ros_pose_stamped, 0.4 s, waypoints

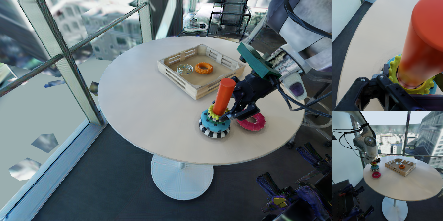R 491 187 83, 27 62 -74, 91 -41 -1, 66. Camera 267 492 453, 60 -32 -73, -48 -88 -2
pose: {position: {x: 0.4906, y: 0.1869, z: 0.0829}, orientation: {x: -0.785, y: -0.503, z: -0.301, w: 0.200}}
gripper: {position: 0.0661}

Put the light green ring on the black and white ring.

pose: {position: {x: 0.4962, y: 0.1882, z: 0.0818}, orientation: {x: -0.786, y: -0.505, z: -0.300, w: 0.193}}
gripper: {position: 0.0875}
